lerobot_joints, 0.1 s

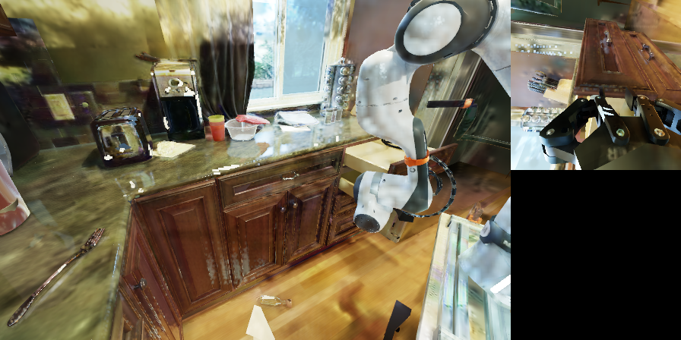R joints 10 41 -9 -148 -89 99 92, 280 -265 -107, 2 -100 -6, -12 6 -99, 36. Camera 205 602 336, 62 -62 -48, -72 -70 -3
{"j1.pos": 10.0, "j2.pos": 41.3, "j3.pos": -8.7, "j4.pos": -147.6, "j5.pos": -89.3, "j6.pos": 98.9, "j7.pos": 92.4, "grip.pos": 41}

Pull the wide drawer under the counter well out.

{"j1.pos": 10.4, "j2.pos": 40.3, "j3.pos": -7.2, "j4.pos": -147.2, "j5.pos": -84.8, "j6.pos": 97.8, "j7.pos": 89.2, "grip.pos": 40}
